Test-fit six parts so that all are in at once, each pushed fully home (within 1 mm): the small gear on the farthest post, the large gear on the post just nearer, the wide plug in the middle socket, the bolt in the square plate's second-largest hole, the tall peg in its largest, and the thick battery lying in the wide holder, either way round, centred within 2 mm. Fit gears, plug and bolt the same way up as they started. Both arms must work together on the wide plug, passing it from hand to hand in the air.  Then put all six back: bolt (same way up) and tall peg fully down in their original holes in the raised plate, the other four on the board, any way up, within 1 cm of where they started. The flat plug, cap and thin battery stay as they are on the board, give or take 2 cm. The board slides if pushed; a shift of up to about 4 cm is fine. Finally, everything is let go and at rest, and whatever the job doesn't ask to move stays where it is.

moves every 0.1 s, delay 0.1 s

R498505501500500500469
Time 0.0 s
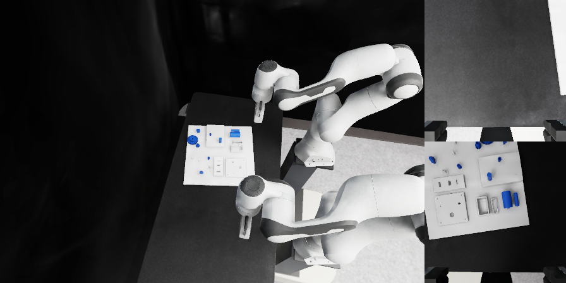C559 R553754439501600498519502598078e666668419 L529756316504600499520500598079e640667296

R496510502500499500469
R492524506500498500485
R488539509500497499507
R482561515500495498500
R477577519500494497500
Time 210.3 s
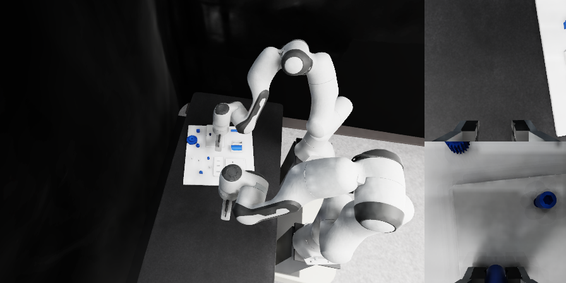C559 R509823442498600498514502599015e586688462 L514781339500600500520500598027e604661305

R502501500
R502501500
R502501500
R502501500
R502501500
R502501500
R501499500502500501517
R500498500502500501517
R500497500502500501516
R500495500
R499489500
R500484501
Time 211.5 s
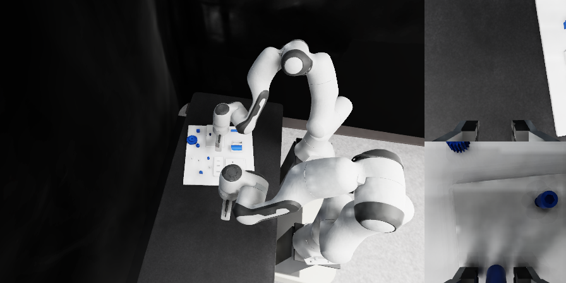C559 R510823442498600499514502599029e586688462 L514781339500600500520500598027e604661305

R500472501
R500460501
R507458500
R515460500
R535472493502497498509
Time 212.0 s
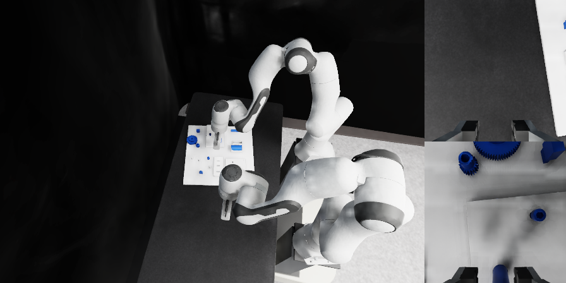C559 R506816441496600498514502599029e589685461 L514781339500600500520500598027e604661305

R551481486502495497509
R562491481502494496505
R567495478502494497500
R560499482502495498500
R552500486502496499500
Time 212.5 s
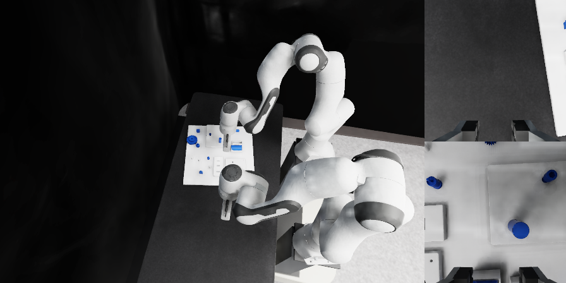C559 R520813434498600498508502600038e596678457 L514781339500600500520500598027e604661305

R541504493503497499500
R532507496503498500500
R522509501503498500500
R514510502503499501500
R509506501
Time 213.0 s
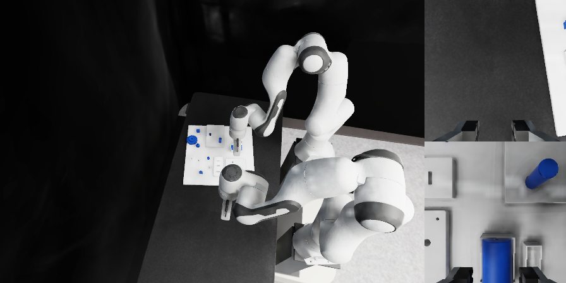C559 R531816431500600498504502600038e597675454 L514781339500600500520500598027e604661305

R506503499
R506501498
R506500498
R505500499
R505499500
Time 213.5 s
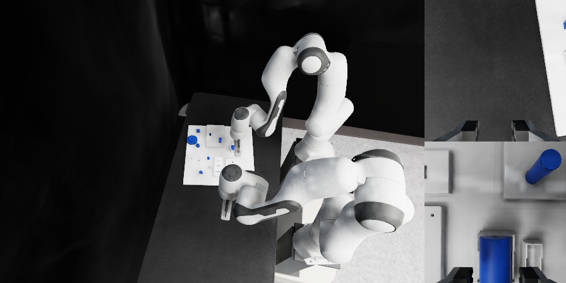C559 R532817431499600499504501600038e596676453 L514781339500600500520500598027e604661305

R503499501
R501498501
R500498502
R500497502
R500498502
R500498501
R500498501
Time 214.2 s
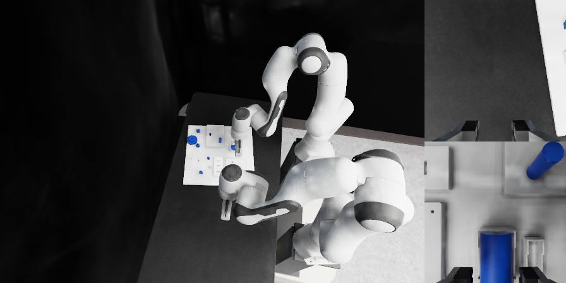C559 R533818430499600499504501600038e596676453 L514781339500600500520500598027e604661305

hold
hold
hold
hold
hold
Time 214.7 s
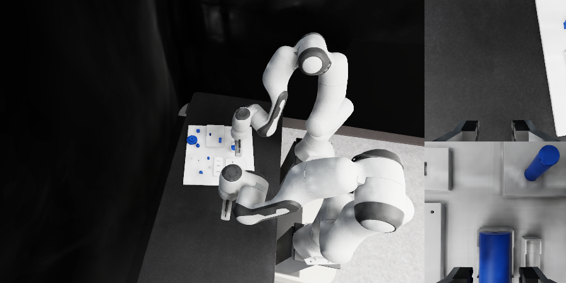C559 R533817431499600500504500600038e597675452 L514781339500600500520500598027e604661305

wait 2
R500505500
R500509500
R500512500
R499515498
R498515497
R497516496
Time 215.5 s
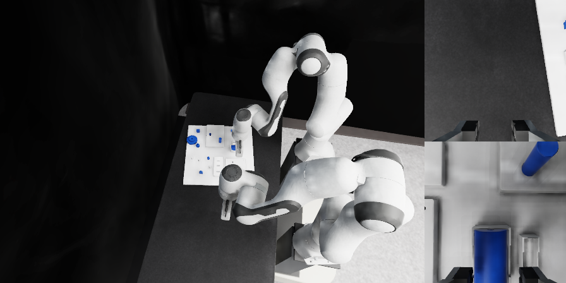C559 R534819432499600502504498600038e596675451 L514781339500600500520500598027e604661305

R496515496497500499500
R495515496496500499500
R494514496496500499500
R493513496496500499500
R493512496496500499500
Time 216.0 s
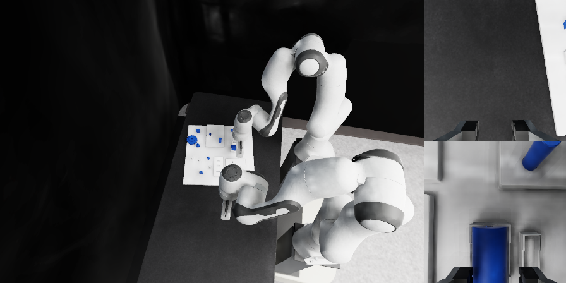C559 R535820432499600503504497600038e595676451 L514781339500600500520500598027e604661305

R492511495497500499500
R492511495497500499500
R492511496497500499500
R493511496497500499500
R496510497497500499500
R499508497
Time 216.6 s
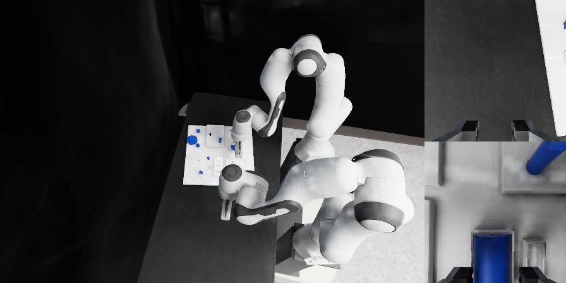C559 R534821431498600501504499600038e593677453 L514781339500600500520500598027e604661305

R501504498
hold
R500500500
hold
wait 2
R500500500500500500463
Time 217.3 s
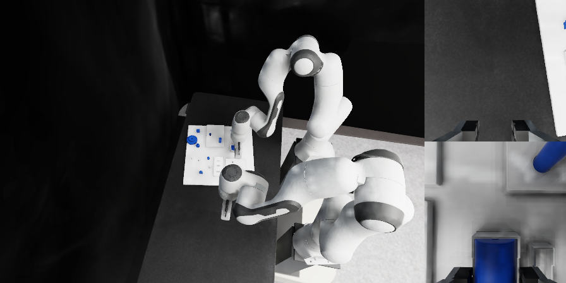C559 R533823431499600500504500600038e592679455 L514781339500600500520500598027e604661305

R500500500500500500463
R500500501500500500470
R501498501500500500470
R501498501500500500470
R501498501
R501498501
R501498501
R501498501
R501498501
R501498501
R501498501
R501498501
R501498501
R501498501
R501498501
R501498501
R501498501
R501495501
R501492501
R501488501
R501483501
R501479501
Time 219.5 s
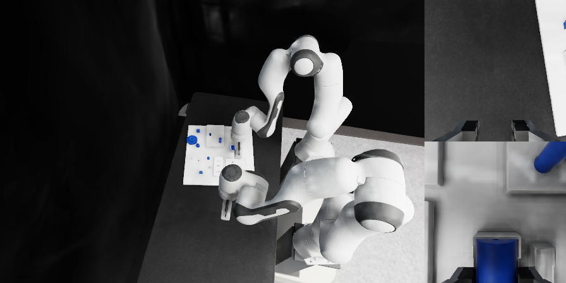C559 R533823430499600499504501600032e592679455 L514781339500600500520500598027e604661305

R501476501
R501471502
R502465502
R501464513502499502490
R502465525504499502490
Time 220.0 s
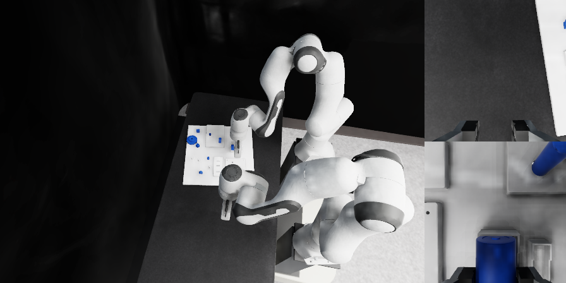C559 R533819430501600496505504600032e595678457 L514781339500600500520500598027e604661305

R503473543505499502490
R506481555505499501490
R510491554504499499490
R510498548503499499490
R509503536
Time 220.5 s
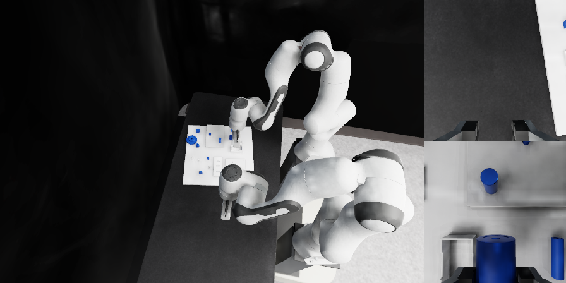C559 R531814444498600498504502600031e602675457 L514781339500600500520500598027e604661305

R507508526
R505513515
R503519507
R501518501
R500515498
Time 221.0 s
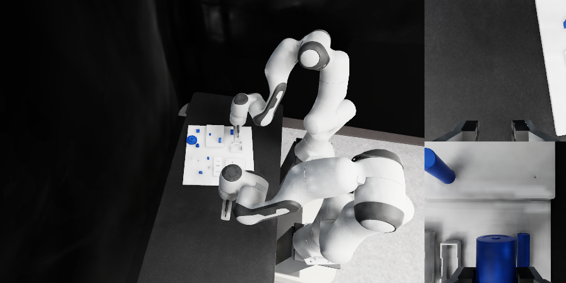C559 R533818454499600500504500600031e601677461 L514781339500600500520500598027e604661305

R499509497
R498503498
R498499499
R499497500
R499497500
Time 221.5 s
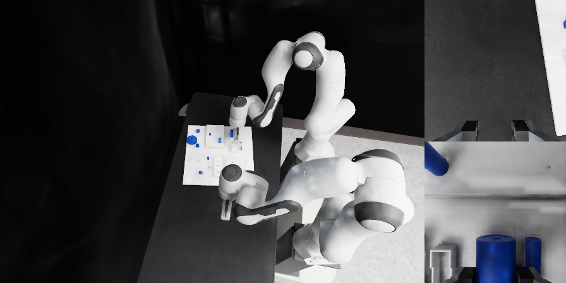C559 R533823453500600499503501600031e598680464 L514781339500600500520500598027e604661305

R500497499
R500498499
hold
R500499499
hold
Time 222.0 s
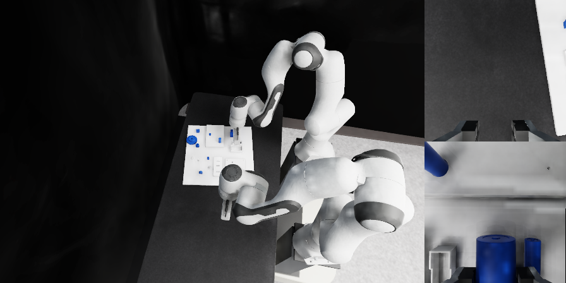C559 R533823453500600500503500600031e598680464 L514781339500600500520500598027e604661305

hold
hold
hold
hold
hold
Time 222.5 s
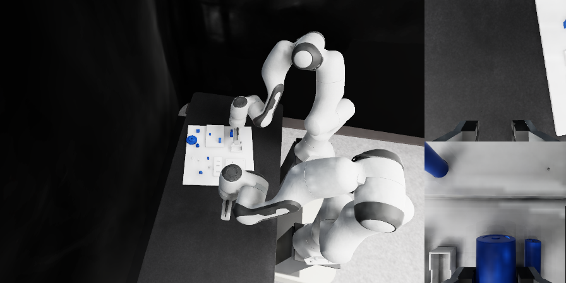C559 R533823453499600500503500600031e598680463 L514781339500600500520500598027e604661305

hold
hold
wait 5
R502499500
R502499501
R502499502
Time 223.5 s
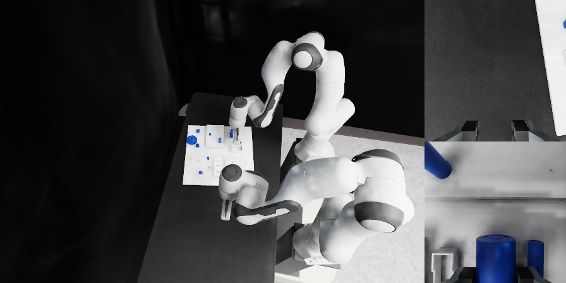C559 R532823453499600500503500600031e597680463 L514781339500600500520500598027e604661305

R502499502
R501497501500500500517
R501496500500500500517
R501495500500500500517
R501494500
R501488500
R501483500
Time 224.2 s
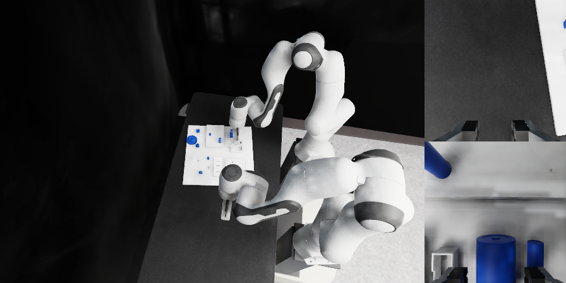C559 R532823453499600500503500600046e598680463 L514781339500600500520500598027e604661305

R501469500
R503456501
R504446499
R507442496502499498500
R508439488503499498532
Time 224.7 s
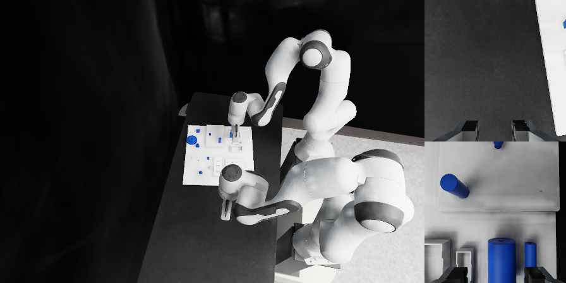C559 R529812451497600497504504600046e604675458 L514781339500600500520500598027e604661305

R508439480504499497532
R507438470505499497518
R506437463506499496500e532485322
R504437457507499496500e536496331
R497429450507498499500e546505348
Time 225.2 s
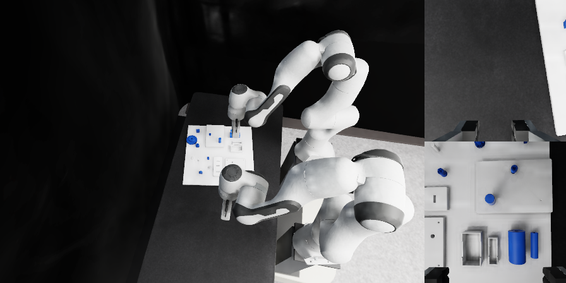C559 R529794443500600493506507600077e614664432 L514781339500600500520500598027e604661305

R490427450507497503500e551510377
R488435457507497504500
R495457474504498503500
R499477487
R501491496496501500500
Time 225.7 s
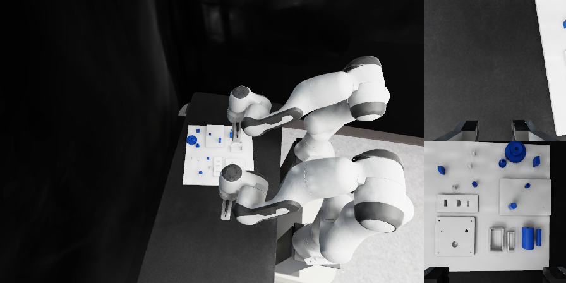C559 R526773428499600504503496600077e627666396 L514781339500600500520500598027e604661305

R500498497494501499500
R500499495494501499500
R499500493494500500500
R498500492494500500500
R498500492494499500500
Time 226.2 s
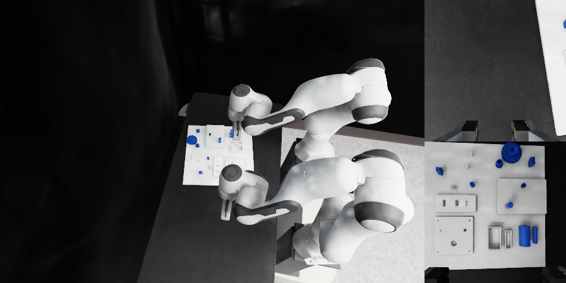C559 R527772429499600504505496600077e629667394 L514781339500600500520500598027e604661305

R498500494495499500500
R498500496497499500500
R499500498
hold
hold
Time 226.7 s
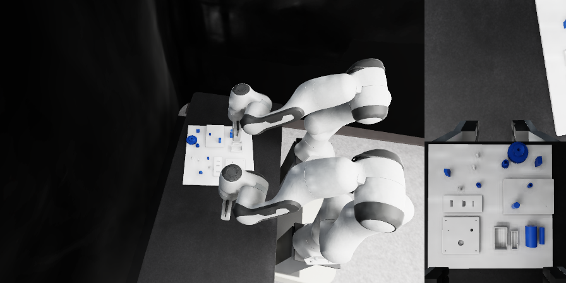C559 R527771427499600500504500600077e629667394 L514781339500600500520500598027e604661305

hold
hold
R499502501e498500501
R499503500e497499502
R498503500e497499503
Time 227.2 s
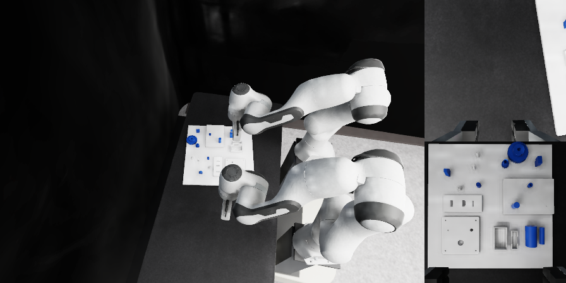C559 R527771427499600500504500600077e628667394 L514781339500600500520500598027e604661305

R498502500e498499504
R498501500
R498501500
hold
hold
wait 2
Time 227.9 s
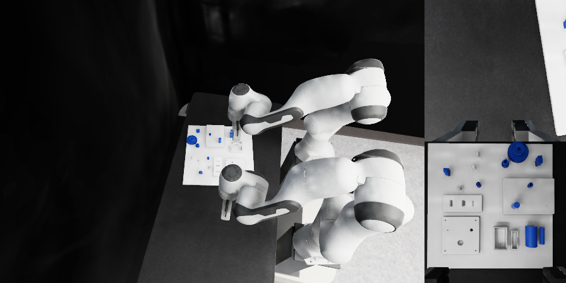C559 R527772427500600500504500600077e628667394 L514781339500600500520500598027e604661305

hold
hold
hold
hold
hold
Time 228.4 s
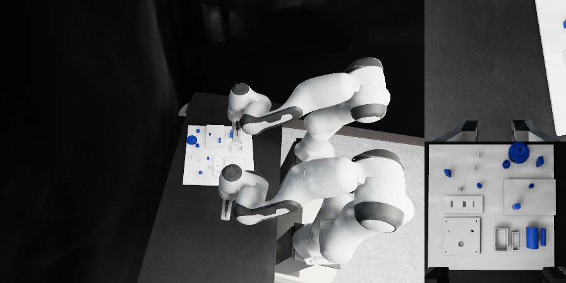C559 R526772427499600499504501600077e628666395 L514781339500600500520500598027e604661305

hold
hold
hold
hold
hold
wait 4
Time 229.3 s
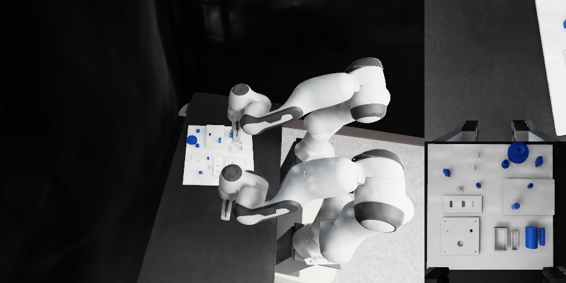C559 R526772427499600500504500600077e628666395 L514781339500600500520500598027e604661305

hold
hold
hold
hold
hold
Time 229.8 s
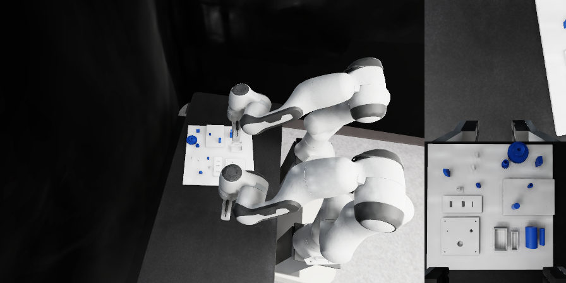C559 R526772427499600500504500600077e628666395 L514781339500600500520500598027e604661305

done
